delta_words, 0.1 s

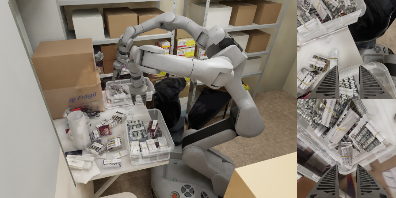R -261 756 1401, -32 94 14, -41 0 -91, 55. L -60 770 1076, 3 97 24, 99 -1 -12, 61. Camera 932, 0 56 83, 100 0 0

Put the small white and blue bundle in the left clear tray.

R right 0 tipaway 0 open 1 L left 23 down 13 away 25 tipaway 0 open 1
